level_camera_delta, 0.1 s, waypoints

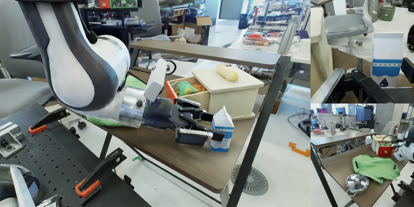R 131 258 316, 96 25 -10, -10 -1 -100, 64. Camera 315, -2 52 86, 100 4 0

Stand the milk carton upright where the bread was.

R483473497501501499499
